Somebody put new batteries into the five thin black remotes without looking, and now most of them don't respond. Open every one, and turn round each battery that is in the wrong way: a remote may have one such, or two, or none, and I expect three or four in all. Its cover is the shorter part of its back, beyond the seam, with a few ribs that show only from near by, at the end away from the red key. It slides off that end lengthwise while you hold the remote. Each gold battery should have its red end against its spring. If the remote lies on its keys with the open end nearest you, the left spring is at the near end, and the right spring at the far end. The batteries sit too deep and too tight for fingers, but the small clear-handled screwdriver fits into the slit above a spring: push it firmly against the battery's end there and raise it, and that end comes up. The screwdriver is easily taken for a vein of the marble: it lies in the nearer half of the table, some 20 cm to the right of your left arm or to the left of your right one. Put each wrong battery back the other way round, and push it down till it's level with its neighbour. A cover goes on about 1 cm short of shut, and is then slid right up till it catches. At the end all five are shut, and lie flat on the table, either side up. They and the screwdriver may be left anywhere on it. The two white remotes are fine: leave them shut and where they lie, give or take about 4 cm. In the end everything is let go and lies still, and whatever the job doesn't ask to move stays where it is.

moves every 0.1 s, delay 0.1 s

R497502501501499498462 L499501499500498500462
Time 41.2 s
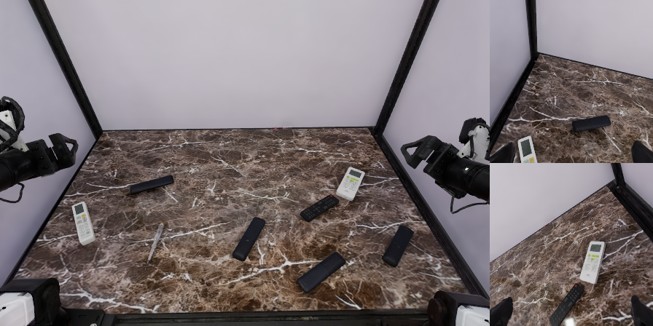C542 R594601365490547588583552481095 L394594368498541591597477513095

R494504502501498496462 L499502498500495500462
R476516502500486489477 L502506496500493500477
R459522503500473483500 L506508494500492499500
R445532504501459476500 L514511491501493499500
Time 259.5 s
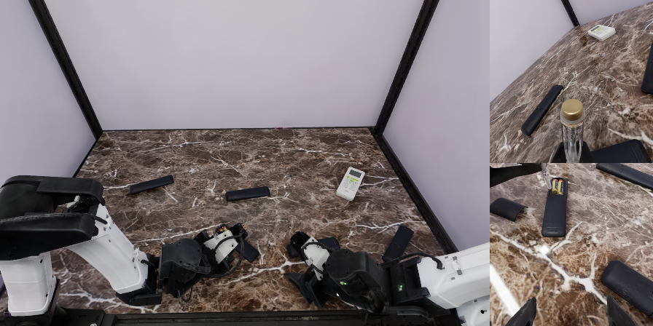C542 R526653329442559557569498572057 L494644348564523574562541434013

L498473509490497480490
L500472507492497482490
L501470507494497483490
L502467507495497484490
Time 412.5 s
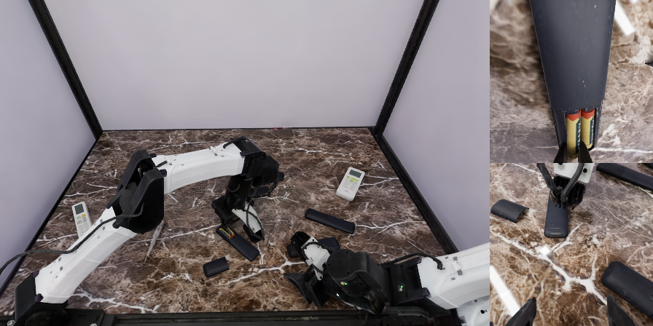C542 R526653329442558557569499572057 L483661362473596490433474431009

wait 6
L500501500500500500495
L500501500500500500495
L500501500500500500495
L500501500500500500508
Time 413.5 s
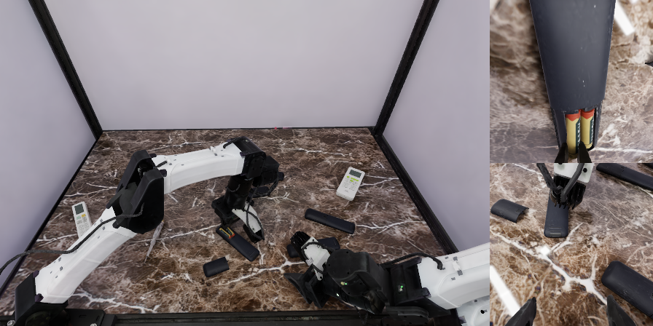C542 R526653329442558557569499572057 L483661362473596490433474431009

hold
L499497499
L499492499
L499487499501500499500
L498483499
L499479500503494498500
L501474501506489497500
L501473501511473498500
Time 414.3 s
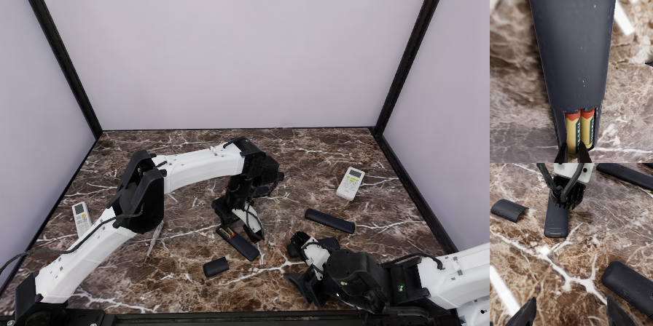C542 R526653329442558557569499572057 L483661362473596490434474429009

L502471501516460498500
L502471499520448498500
L502472496522441497500
L503474495523437497500
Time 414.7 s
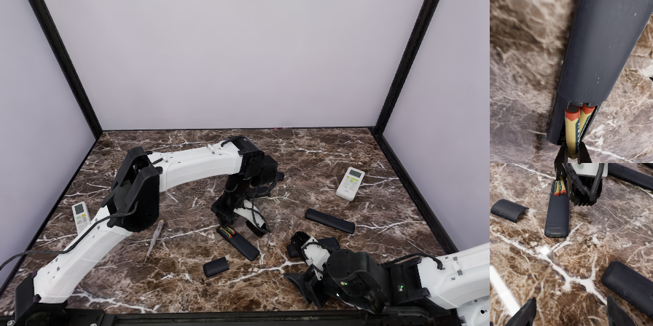C542 R526653329442558557569499572057 L482659360473596492467483407009

L505476496524435496500
L508479497524433495500
L507481497524432495500
L509482497524432494500
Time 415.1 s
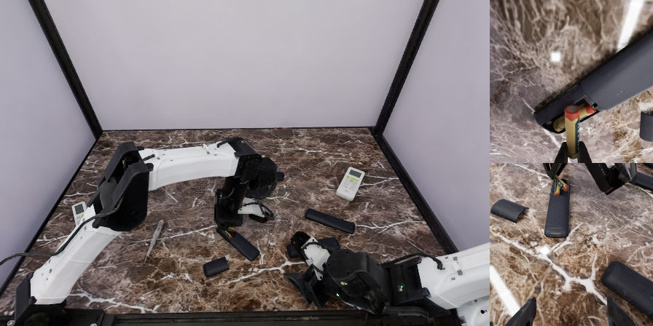C542 R526653329442558557569499572057 L482657357475597495524501403009

L510482498524432493500
L511482499524432492500
L512482500524432492500
L513482502523432491500
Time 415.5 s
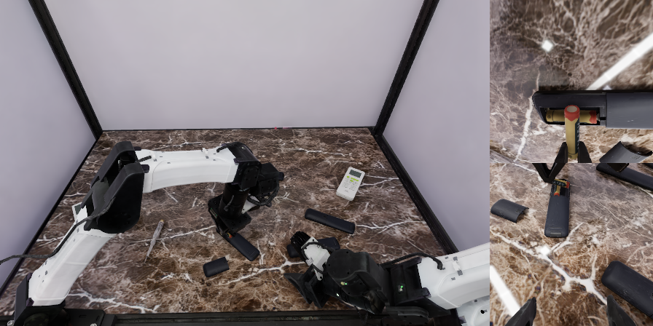C542 R526653329442558557569499572057 L484658355477597499574517435009

L513483503523432491500
L513484504523432490500
L513484505523432489500
L513484507522432488500
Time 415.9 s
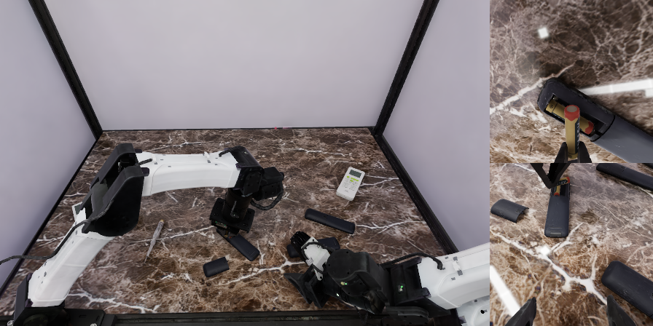C542 R526653329442558557569499572057 L486659354479598504597521492009

L514483508522432487500
L514484511521437487500
L514485511519442487500
L510489509515456490500
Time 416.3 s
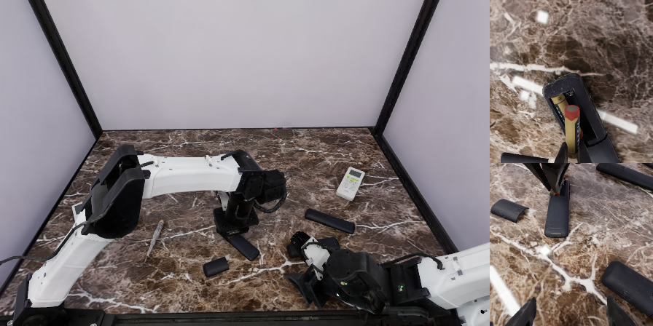C542 R526653329442558557569499572057 L489660355482598508586512549009

L506493507512469493500
L503492506509481495500
L502491505507488496500
L501490505505493497500
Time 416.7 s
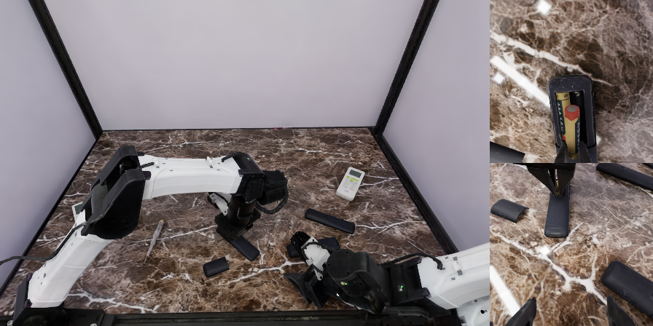C542 R526653329442558557569499572057 L490660356483598511573505568009

L501490505504495498500
L501490505504496498500
L501490505504497498500
L501490505504497498500
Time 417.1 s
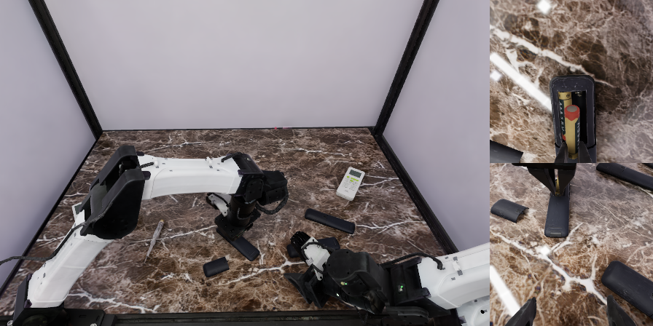C542 R526653329442558557569499572057 L490660356483598511571504570009

L501490504503498498500
L501490503
L501491502
L501494501
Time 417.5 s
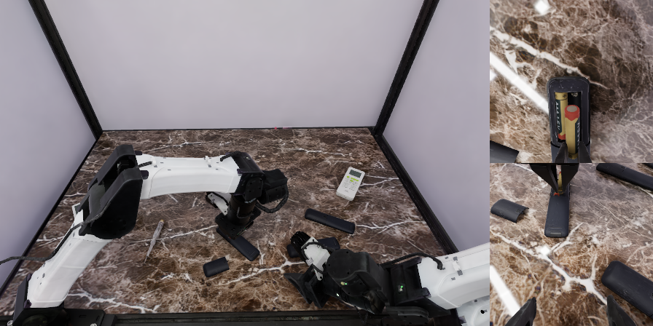C542 R526653329442558557569499572057 L491658357485598514570501572009

hold
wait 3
L498502502501501502500
L497503504502501503500
L497505504502501503500
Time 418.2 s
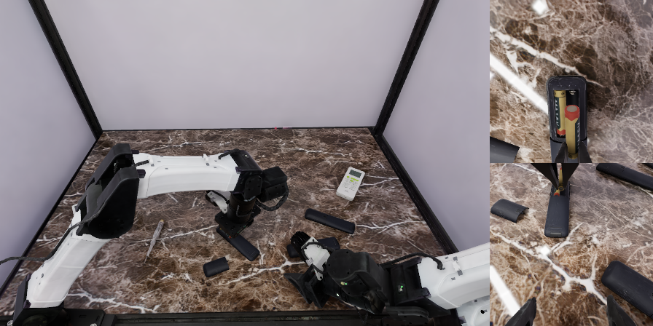C542 R526653329442558557569499572057 L491658358485598515570500572009

L498507503501501503500
L498509501
L498511501
L499511500
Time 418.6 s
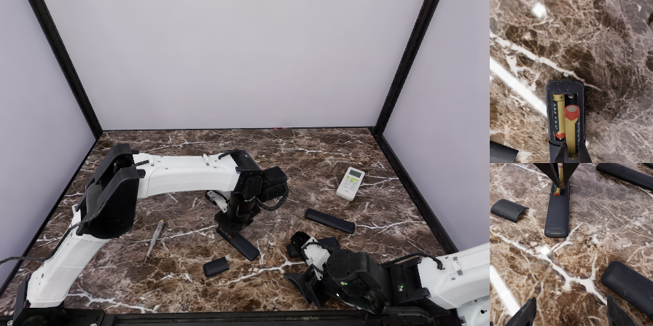C542 R526653329442558557569499572057 L490658358484597516570499572009

L500511499498501502500
L500512499
L500511499
L500511499
L500511498
L500511498
L500511498
L500510499
L501507499
L502502500
L503499500
